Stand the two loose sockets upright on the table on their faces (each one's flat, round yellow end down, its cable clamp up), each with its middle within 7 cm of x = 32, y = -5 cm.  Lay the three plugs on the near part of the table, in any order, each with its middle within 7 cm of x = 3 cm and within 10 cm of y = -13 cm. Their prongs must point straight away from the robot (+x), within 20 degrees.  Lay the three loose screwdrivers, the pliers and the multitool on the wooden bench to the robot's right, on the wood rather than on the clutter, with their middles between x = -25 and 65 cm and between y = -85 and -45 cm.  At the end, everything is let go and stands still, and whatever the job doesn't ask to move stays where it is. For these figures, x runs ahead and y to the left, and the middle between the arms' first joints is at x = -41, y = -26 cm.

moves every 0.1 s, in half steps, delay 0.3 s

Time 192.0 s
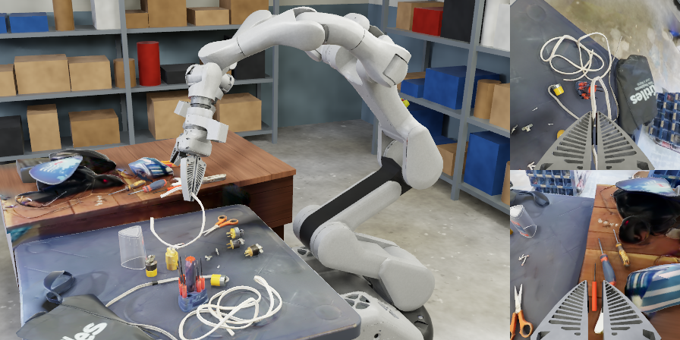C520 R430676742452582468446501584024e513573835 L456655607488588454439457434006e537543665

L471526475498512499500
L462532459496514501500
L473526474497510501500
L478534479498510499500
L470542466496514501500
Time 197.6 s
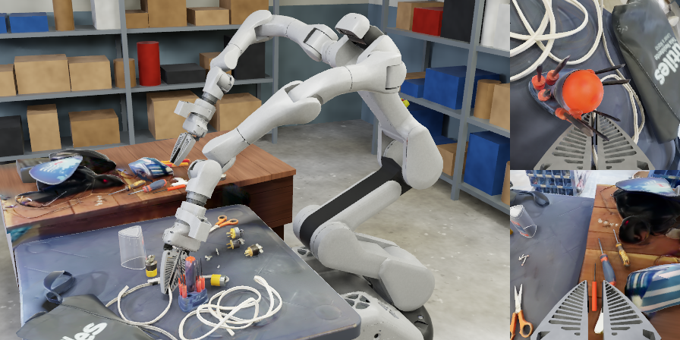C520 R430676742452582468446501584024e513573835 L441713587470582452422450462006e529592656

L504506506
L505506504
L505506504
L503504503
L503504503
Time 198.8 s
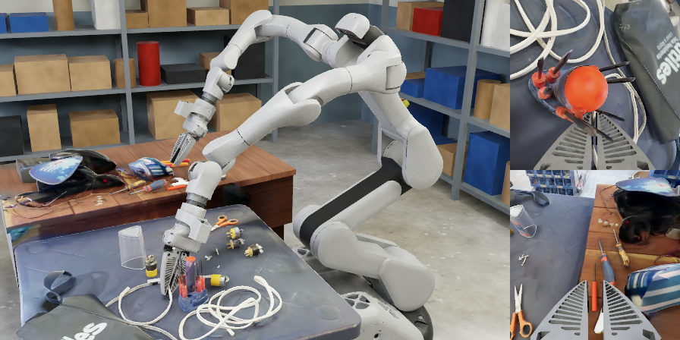C520 R430676742452582468446501584024e513573835 L441714587470583452423450462006e530593657

L494496498498502499513
L494496498497502501508
L494496498
L497494497
L496492494
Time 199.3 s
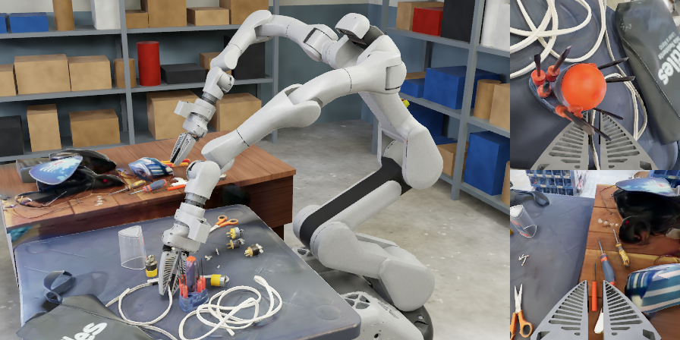C520 R430676742452582468446501584024e513573835 L441715588471583453422451461017e530594658

L492494506
L488496515
L491500520
L495502513
L497502509
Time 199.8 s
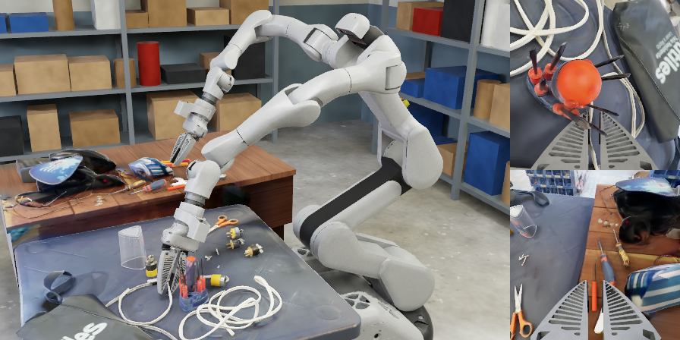C520 R430676742452582468446501584024e513573835 L440714588470583452423450461018e529594658

L497502509
L496502511
L494500511
L494500511
L496502511
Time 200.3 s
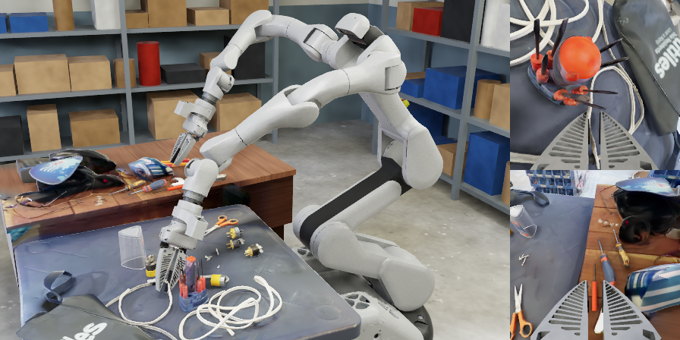C520 R430676742452582468446501584024e513573835 L439714591470583453423450461018e529596661

L500502506
hold
hold
hold
hold
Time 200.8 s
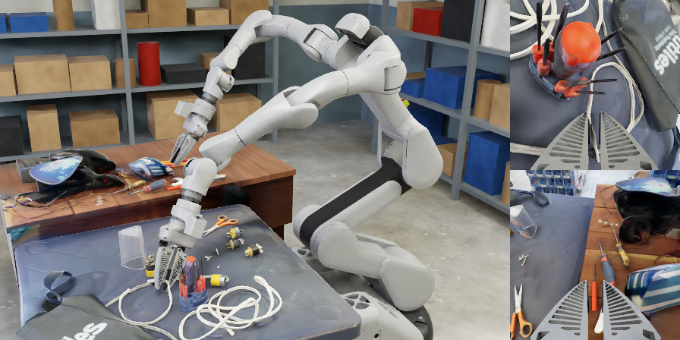C520 R430676742452582468446501584024e513573835 L438714593470583452423450461018e529597663

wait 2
L497502497
L497504497
L499508504503500499495
L501506504501500498495
L501504504500502500495
L501506504500502500495e499498497
L502502501503500499495e500504500
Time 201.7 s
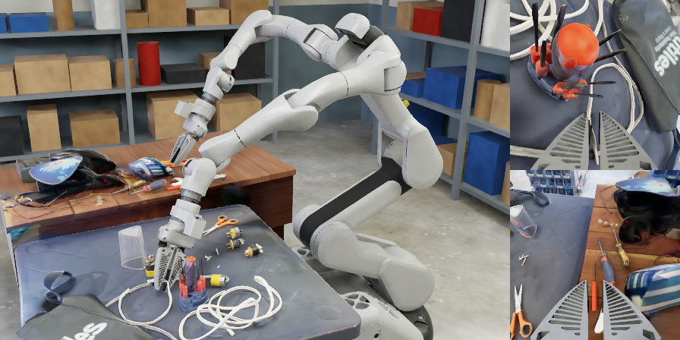C520 R430676742452582468446501584024e513573835 L437714593470583452423450461014e529599664

L499502504502500501495
L501504504500500500495
L502502501500500500495
L500500500500500500495
L506498496500502500508
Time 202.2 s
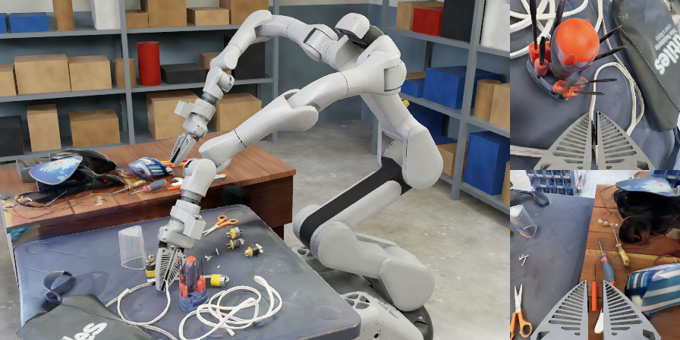C520 R430676742452582468446501584024e513573835 L437715593470583453423450461006e529599664

L509494493
L510492489500504500500
L508492488
L510496491500504500500
L506500494
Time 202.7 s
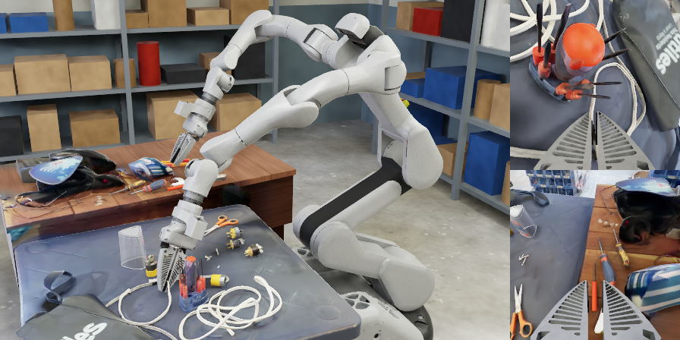C520 R430676742452582468446501584024e513573835 L439715593469583453422450463006e529595661

L506504494500504500500
L505504498
L503502499500502500514
L498500499500500500512
L497500501502500501506
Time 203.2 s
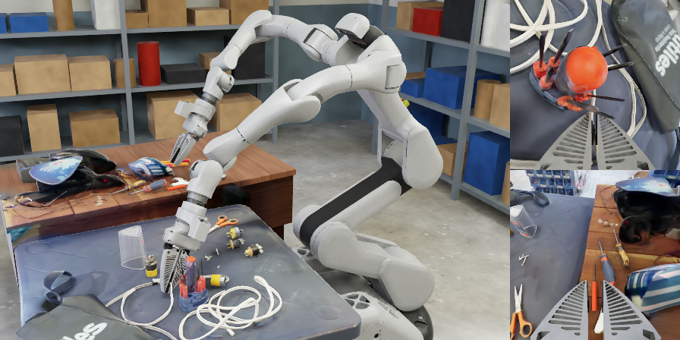C520 R430676742452582468446501584024e513573835 L441715591468583454421450465006e529590656

hold
hold
hold
hold
hold
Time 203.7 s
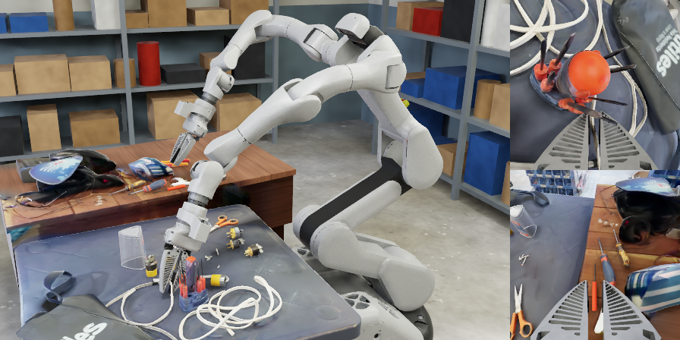C520 R430676742452582468446501584024e513573835 L441715590468583454421450465016e529589656

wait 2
L502488505
L506478508
L504460506
L502450507
L500420513
L499394515
L497380514
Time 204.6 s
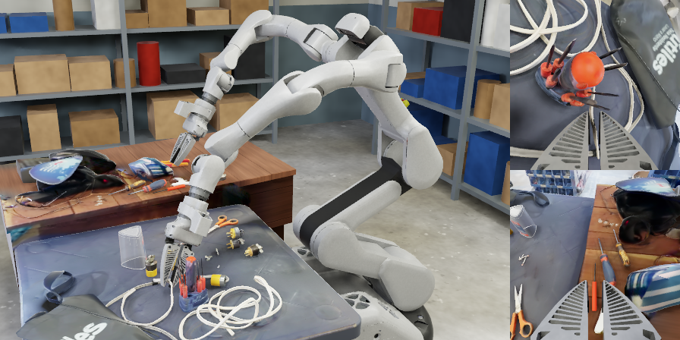C520 R430676742452582468446501584024e513573835 L442710593468583455420451465016e530582654

L504380514
L504426508
L501470498
L505498498
L506500496
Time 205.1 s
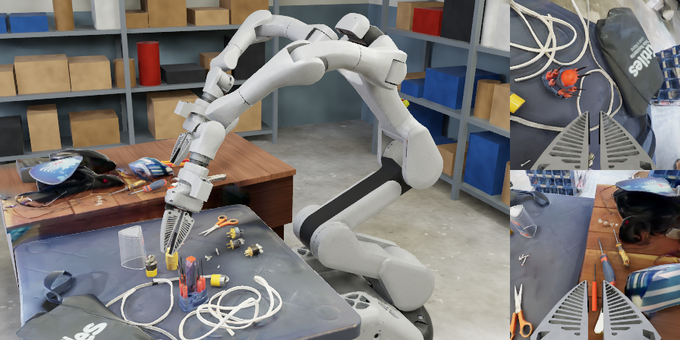C520 R430676742452582468446501584024e513573835 L442687598468583455420450465016e532562652

L506500496
L503500497
hold
hold
hold
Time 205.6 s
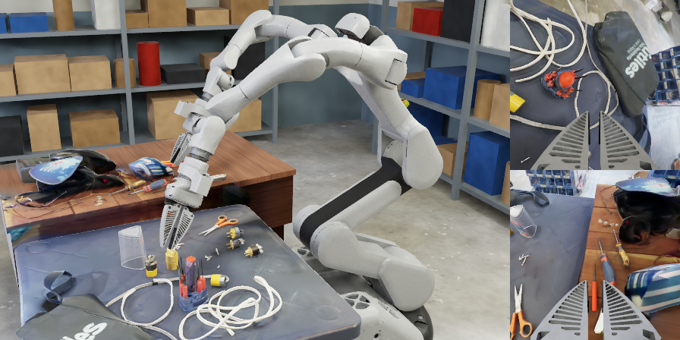C520 R430676742452582468446501584024e513573835 L442685598468583455421450465016e533560652

hold
hold
hold
hold
hold
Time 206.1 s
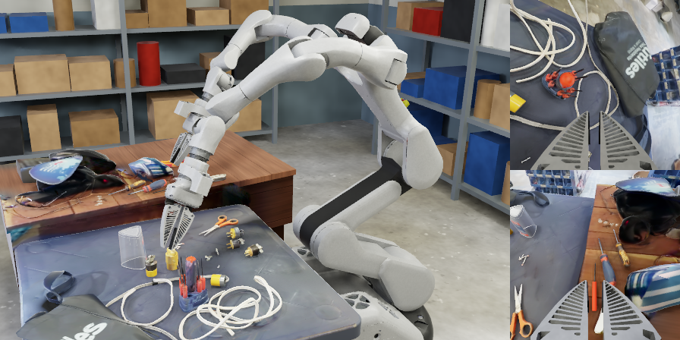C520 R430676742452582468446501584024e513573835 L442685598468583455421450465016e533560652

hold
hold
hold
hold
hold
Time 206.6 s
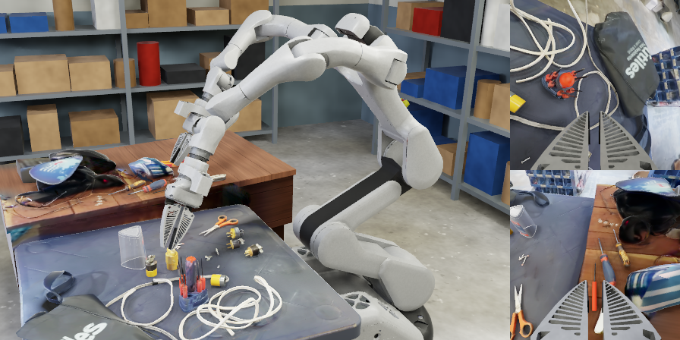C520 R430676742452582468446501584024e513573835 L442685598468583455421450465016e533560652

done
